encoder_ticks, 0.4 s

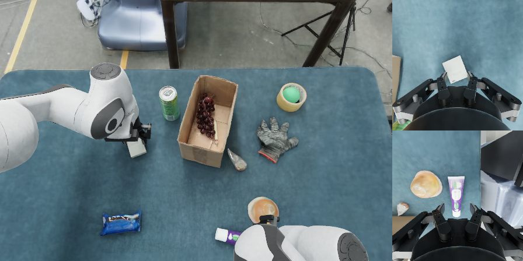R joints 1 -16 19 -176 64 157 13, 268 -166 82, 5 30 -95, -99 16 0, 68. L joints 30 39 -34 -114 28 135 111, 563 213 23, -16 -2 -99, -6 100 -2, 52. Camera 255 -7 871, 39 2 -92, 6 -100 0
2063,1870,2259,45,2774,3838,2201,68,2386,2492,1666,755,2364,3580,3309,52

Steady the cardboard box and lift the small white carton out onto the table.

2065,1881,2259,55,2788,3843,2190,68,2386,2492,1666,755,2364,3580,3309,21
